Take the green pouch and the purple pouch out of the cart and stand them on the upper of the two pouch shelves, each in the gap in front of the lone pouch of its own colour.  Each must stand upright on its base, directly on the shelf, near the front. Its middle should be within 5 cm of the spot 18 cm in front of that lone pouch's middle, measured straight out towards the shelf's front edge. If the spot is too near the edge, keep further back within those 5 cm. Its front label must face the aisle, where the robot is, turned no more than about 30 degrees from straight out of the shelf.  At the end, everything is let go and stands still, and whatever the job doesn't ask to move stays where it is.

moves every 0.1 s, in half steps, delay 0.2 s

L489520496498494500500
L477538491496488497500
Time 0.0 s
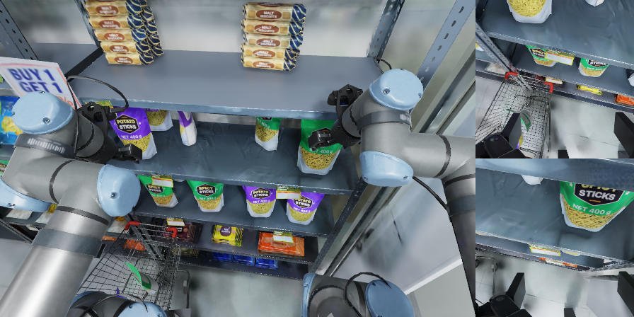C547 R563629377495589546600502507088 L412630366496589545599499510088

L455576481493478495500
L442596474493472495500
L431618468491466494500
L431620470491466494500
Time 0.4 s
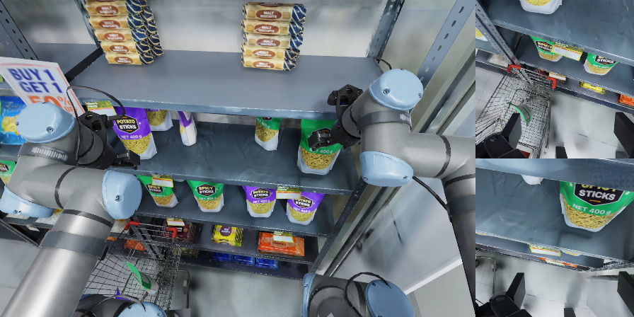C547 R563629377495589546600502507088 L406641363493591541598498521088

L429624470489464492500
L429626470489464492500
L427624467489464492500
L429624468489466494500
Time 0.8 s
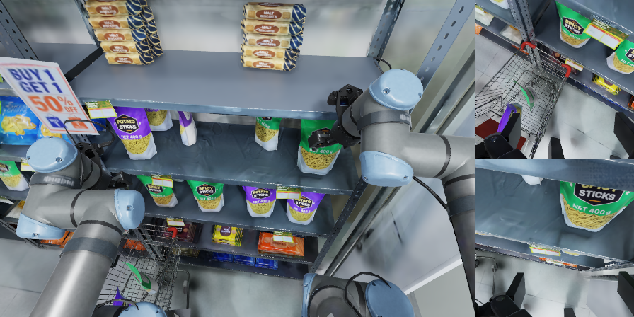C547 R563629377495589546600502507088 L393663358489594533590496543088

L429624470489466494500
L429626470489464494500
L429624470489464492500
L429624468489464492500
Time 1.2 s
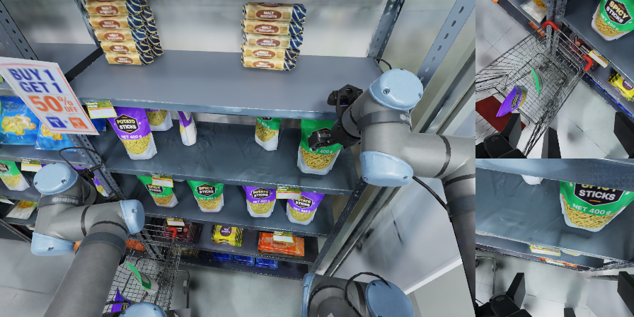C547 R563629377495589546600502507088 L380685352486596524579496561088

L429624468489464492500
L429626468489464494500
L431622470489466494500
L432620470489466494500
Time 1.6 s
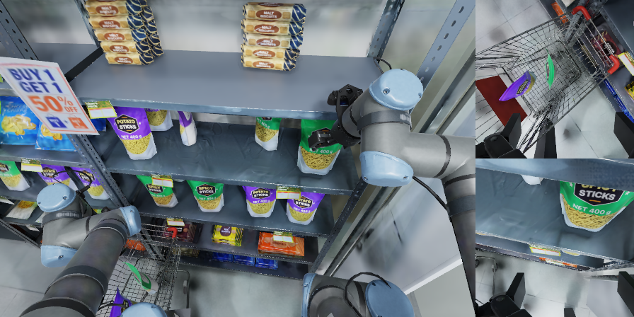C547 R563629377495589546600502507088 L367708346487598515563497578088

L446594475491474494500
L461572482495480495500
L481532492498490498500
L490514498
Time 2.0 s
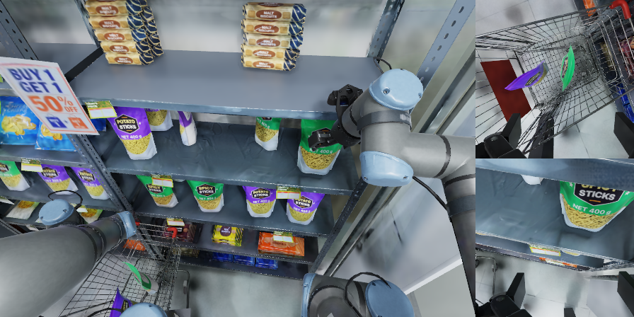C547 R563629377495589546600502507088 L357726342488599507549500587088

hold
hold
hold
hold
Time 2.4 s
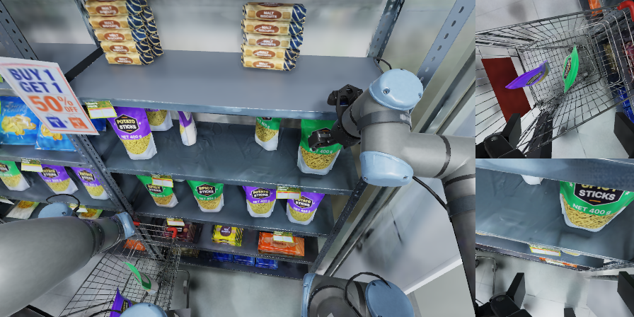C547 R563629377495589546600502507088 L356728341489599506546500589088

L495524493500512500500
L489548486500524500500
L482594470498544500500
L475620460498556502500
L471644453498568502500
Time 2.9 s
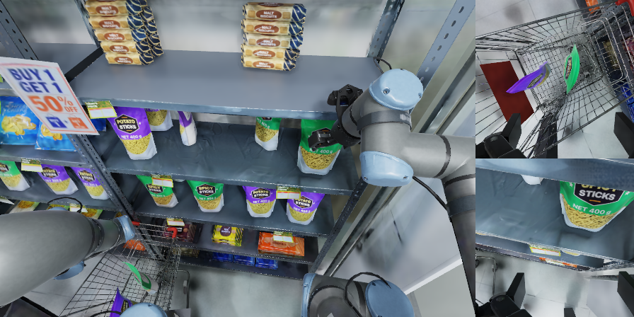C547 R563629377495589546600502507088 L354735339489599508557500582088

L469646453498570500500
L469648453498568500500
L471648453498568500500
L475640460498558502500
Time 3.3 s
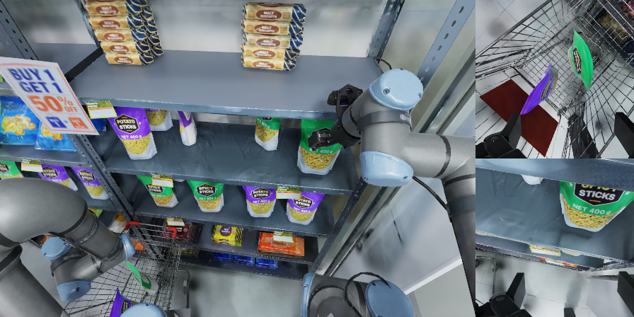C547 R563629377495589546600502507088 L348761331493599510586501551088

L478630467498550500500
L484620476498536500500
L488616479500530500500
L493612484500520500500
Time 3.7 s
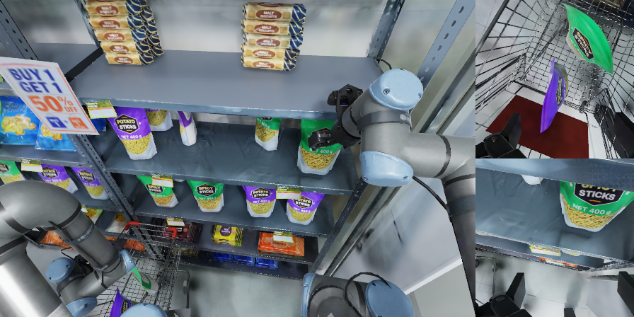C547 R563629377495589546600502507088 L344785325496599511598501520088

L494612487500516500500
L497612493500508500500
L499614496
L500598498
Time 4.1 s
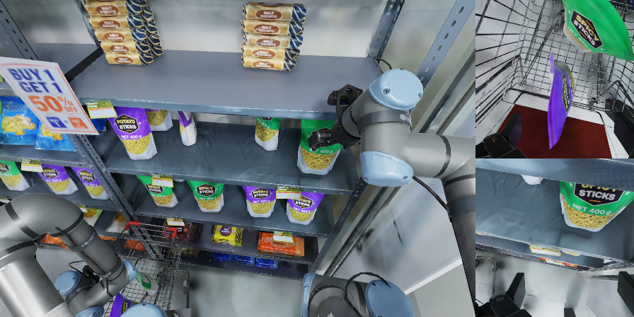C547 R563629377495589546600502507088 L342805323497599511600502509088

L500582498
L502544498
L502520500
hold
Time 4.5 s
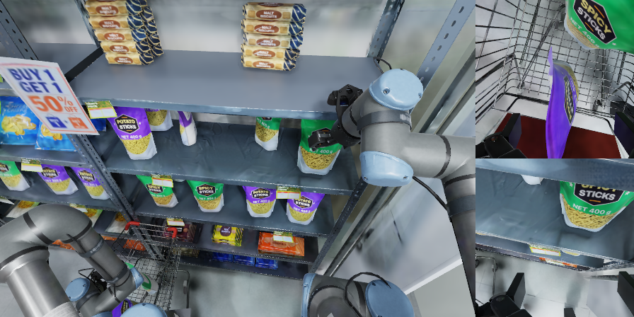C547 R563629377495589546600502507088 L342820323497599512600502509088

hold
L494516491500502492500
L487532481501502484500
L477552471503502474500
L478560465504500470500
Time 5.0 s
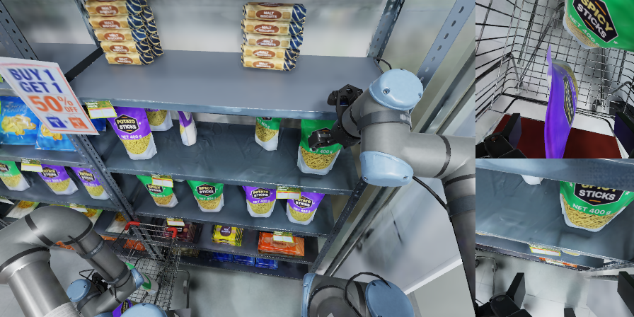C547 R563629377495589546600502507088 L341823321501599512600498508088

L484560468503500476500
L493556472501500484500
L504552480
L507552483
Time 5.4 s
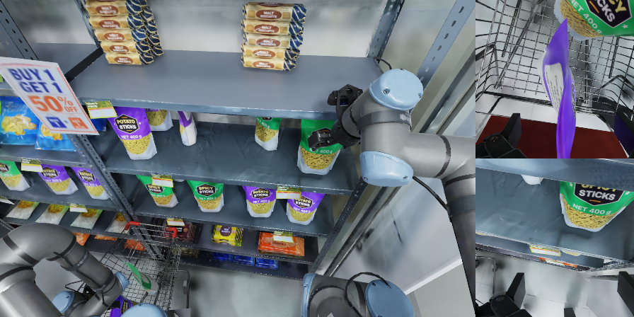C547 R563629377495589546600502507088 L338833316516598513598483508088

L511548486500500500460
L509544485500500500460
L506528491500500500460
L503512495500500500460
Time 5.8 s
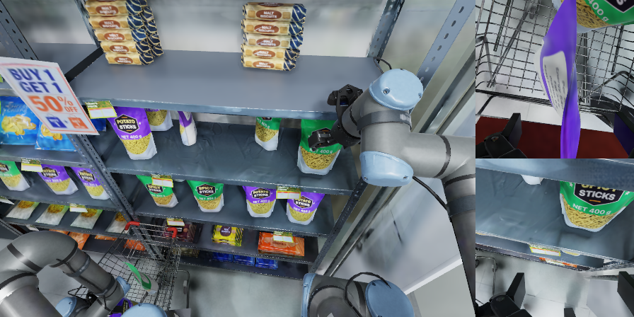C547 R563629377495589546600502507088 L339842313517598513598482508070

L500502500500500500460
L500500500500500500460
L502500498500500500468
L502500498500500500479
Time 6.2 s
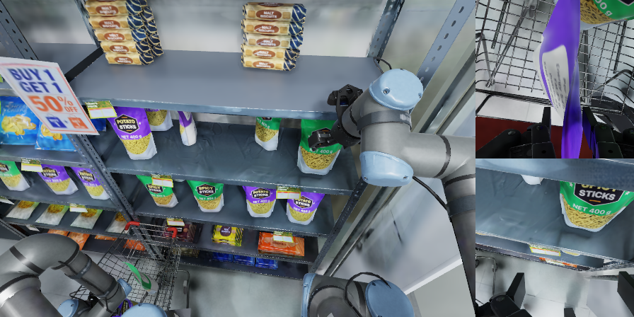C547 R563629377495589546600502507088 L340843313517598513598482508022

L500500500500500500481
L500500500500500500482
L500500500500500500483
L500500500500500500483
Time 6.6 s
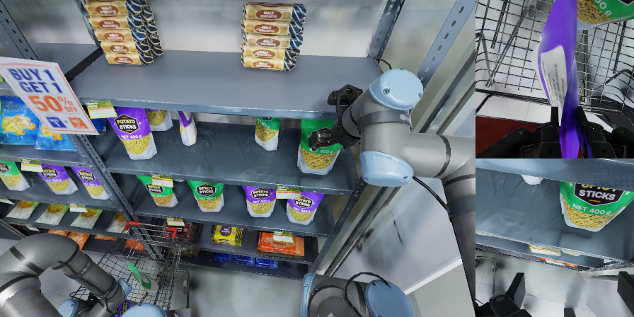C547 R563629377495589546600502507088 L340843313517598513598482508018

hold
R494500501503488496500 L500478500
R488502500505476493500 L500456500
R476502499512462490500 L500412500
R469502500516456491500 L495386503
R459502500522448490500 L496352501
R455504501525442489500 L495340503
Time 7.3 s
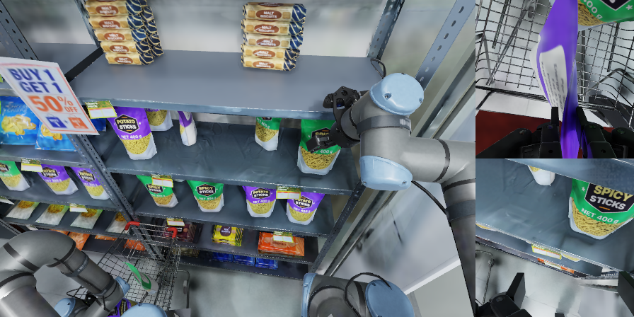C547 R559629377490586550596496526088 L341831312518598513598481508018

R451506499529438485500 L498330502
R451504500530436482500 L497332504
R449504498535436478500 L497330504
R447504500537436477500 L498332502
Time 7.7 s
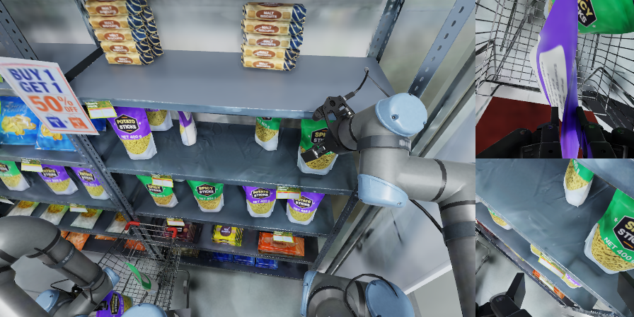C547 R551630377477578558579481558088 L340802312518598513598481508018

R445506497540434473500 L497330504
R444504497542434472500 L499330504502502502490
R442504497547434469500 L510332512500510502490
R440504496549436469500 L520334520500518502490
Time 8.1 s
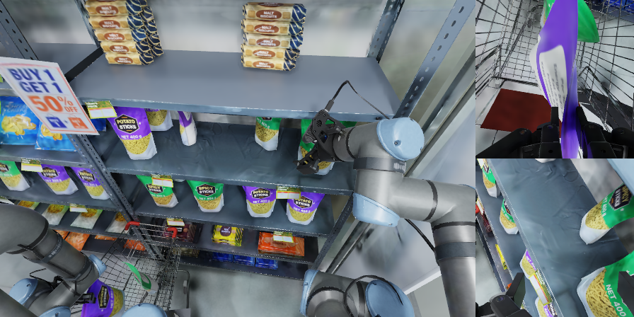C547 R541631377464568563545454576088 L340772313517598513598481508018

R438504496552436465500 L540342536500532502490
R436504493554438464500 L550346545500540502490
R434506493558440463500 L570360559498552502490
R432508493560442465500 L577368566498558502490
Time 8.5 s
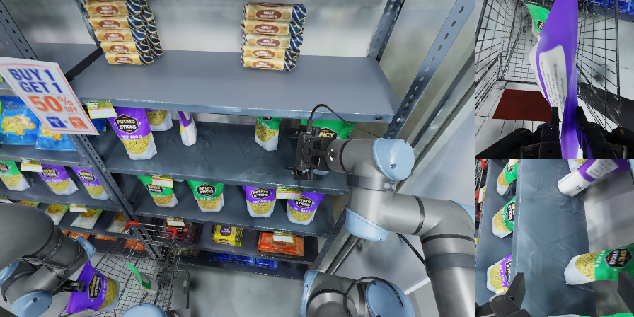C547 R530631376450556566502425566088 L347744318519598510598482492017

R426508491562444463500 L587376574497564504490
R424508491564446464500 L587378576499566504490
R418508490566450464500 L589380577497568504490
R417510488566452466500 L589380577498568502490
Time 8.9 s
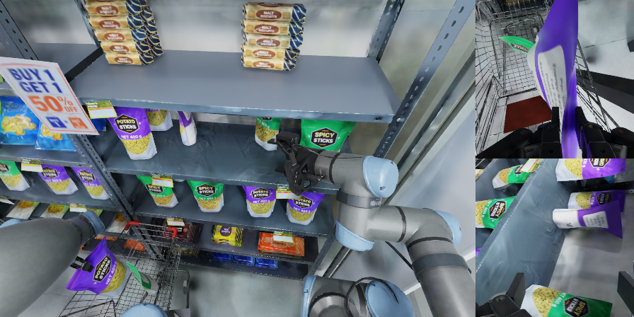C547 R517632375438543566466410527088 L361721330519598500588483456017

R409510486567456469500 L589380577498568502490
R407512486567460470500 L591380577500568502490
R401512484567464472500 L589380577499568504490
R398512482566466474500 L591380577499568504490
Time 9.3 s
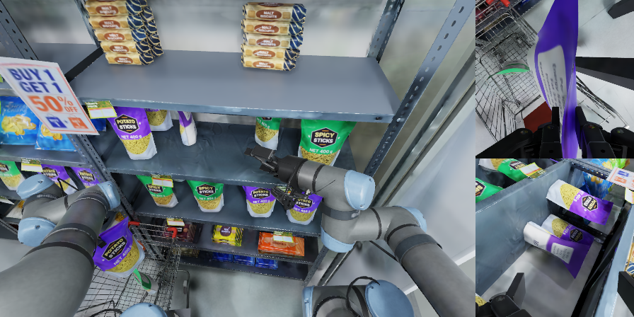C547 R501633373427529562447418476088 L377700344517598490562482424016

R394512481566470476500 L589380577501568504490
R394510481565472478500 L591382575501568504490
R396510481563476482500 L591382575501566504490
R396510481562476486500 L591380575501566504490
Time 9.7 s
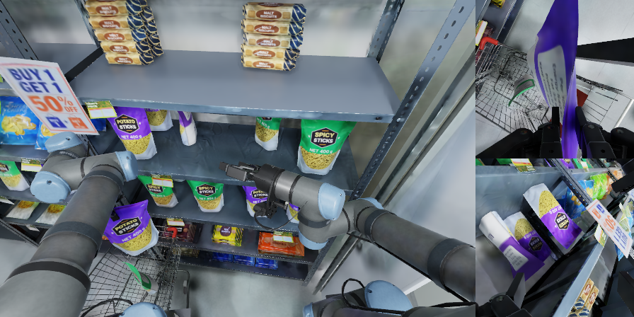C547 R483635369419516556445446437088 L394679358509598485525483405016

R403508483555480489500 L589380577501568504490
R411508484551484488500 L589382575501568504490
R435506489543490490500 L587388574499566504490
R451506492536492491500 L584392570499562504490
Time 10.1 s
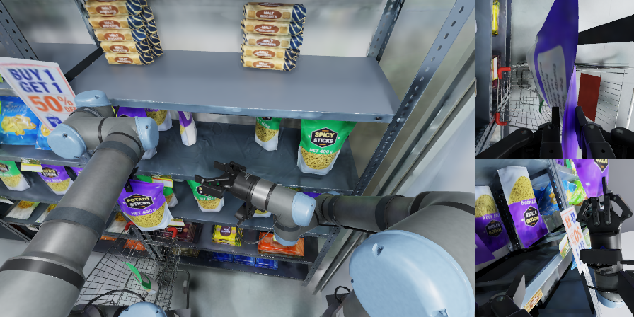C547 R465637366413504549452477416088 L410658371499599483484483403016

R476502497522496494500 L566414556500550502490
R490500498509498498500 L551434543502538502490
L524468521500518500490
L513486509500508500490
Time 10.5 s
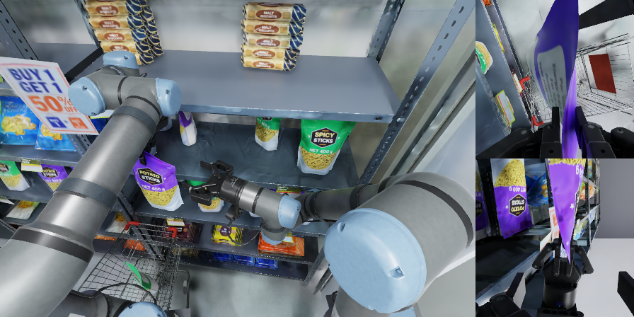C547 R459638365411500546454493412088 L423641382492599485454483413016

hold
hold
hold
R477502512
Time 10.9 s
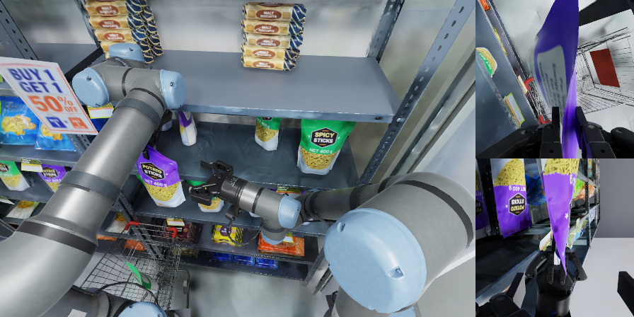C547 R459637365411500546454493411088 L425640383491598485451483414016

R455502524
R423502540
R411502546
R416502542
R430502535
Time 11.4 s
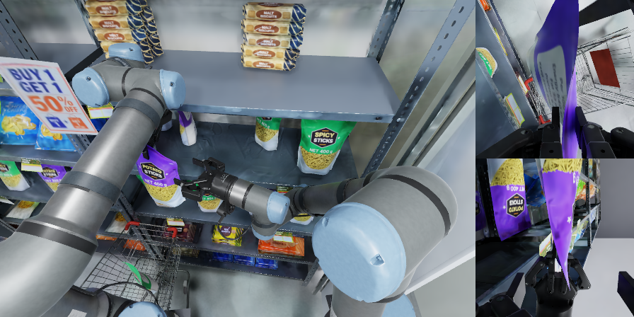C547 R448638371411500546454493411088 L425640383491598485451483414016

R446500526500500498460
R448500524500500498460
R469500514500500500460
R484500507500500500460
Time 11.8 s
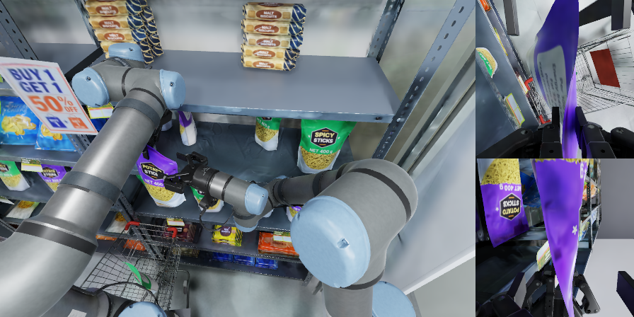C547 R437638377411501546454493411070 L425640383491599485451483414016

R500500500500500500460
R500498500500500500460
R500496498500500500470
R499496496500498500478
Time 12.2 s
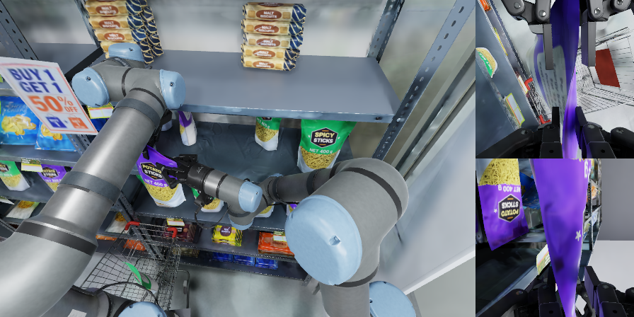C547 R435639378411501546454493412022 L424640383491598485451483415016

R499496496500498500480
R499496496502498502480
R499496496502500502481
R498496498
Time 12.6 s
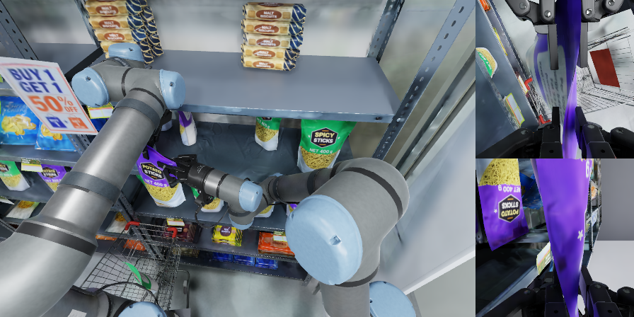C547 R435639378411501546454493411020 L425640383491598485451483415016

R498496498
R498496498
R498496498
R498496498 L500500502500500500540
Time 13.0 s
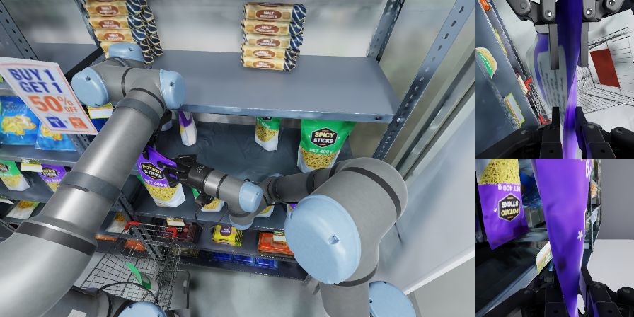C547 R435639378411500546454493412020 L425640383491599485451483415016

R498496498 L500500502500500500540
R498496498 L500498502500500500540
L500498500500500500540
L500476500500500500540
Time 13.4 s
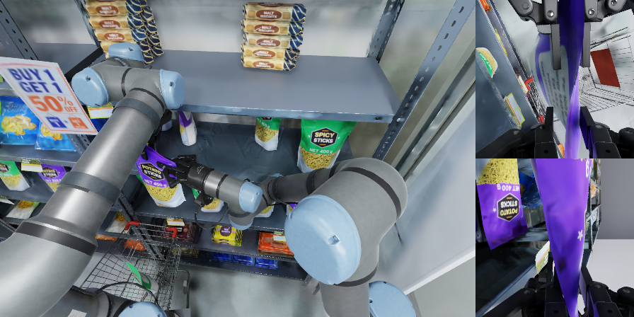C547 R435638377411500546454493411020 L425639383491599485451483415040

L500454500500500500534
L487428493502500500521
L474420487502500500508
R501500527 L429456466506502499500
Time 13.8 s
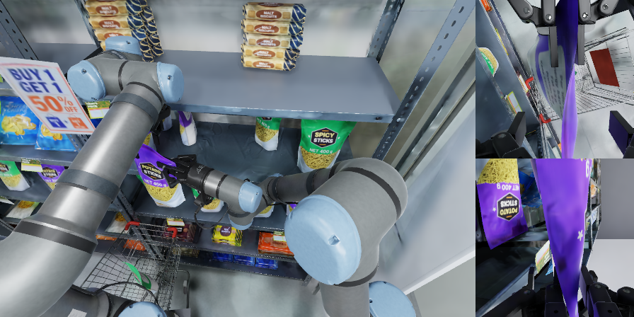C547 R435638377411500546454493411020 L424632383492599486451483414087

R500500551 L396494449509504498500
R498502591498500500490 L365534432513506496500
R497504609 L361534432513506496500
R497504626496500501490 L361552432513504496500
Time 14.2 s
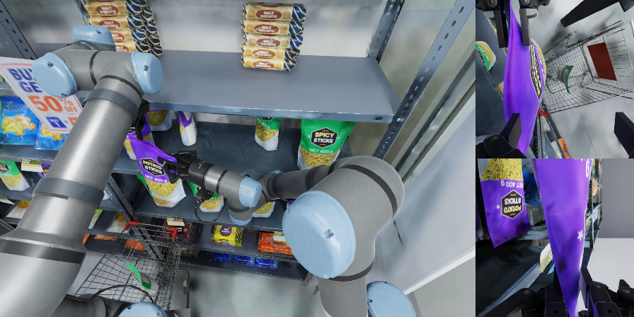C547 R435637385411500546454493411020 L409629375493599490449488415088

R500506624 L366564435511504496500
R500506624 L385592443511504498500
R500506624496500499490 L398608449511504498500
R498506612 L424636461509504498500
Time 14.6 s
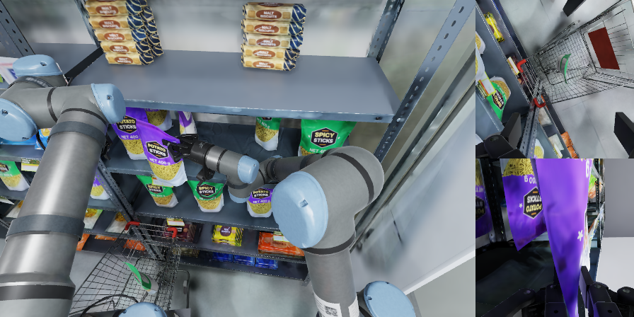C547 R435637407411499546454492411020 L384640364495600498446496416088

R499506598 L439650470509504498500
R500512573 L459664480507504497500
R502516560 L467668483506502499500
R505524546 L474672487505502497500
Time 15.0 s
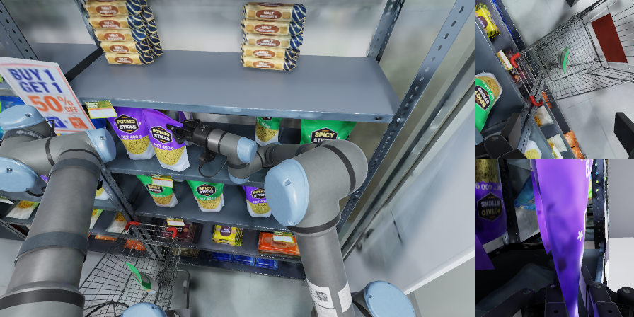C547 R434637425411500546454491412020 L372666358496600504444501417088

R506526544 L476672487
R504522529 L476672487505502497500
R501514515 L476672487
R502506502 L474672487504502499500
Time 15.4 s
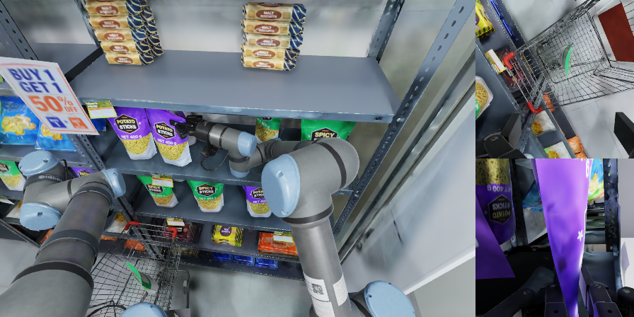C547 R435640432411500546454490412020 L368697356497600507443504418088

R502506502 L474672487504502499500
R502506502 L474672485
R500506502 L476672485505502497500
L476672485
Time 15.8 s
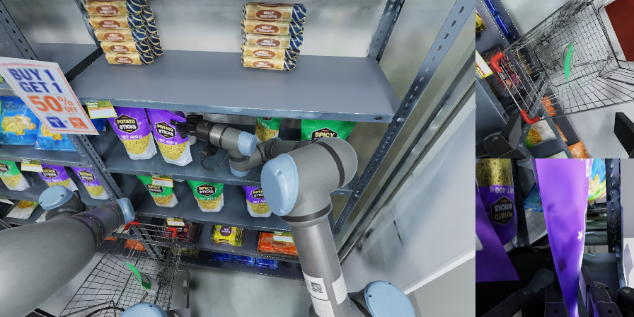C547 R435641433411500546454490412020 L363728354498599511442507419088

L476672485505502497500
L480656488
L482642488504502499500
L485622493
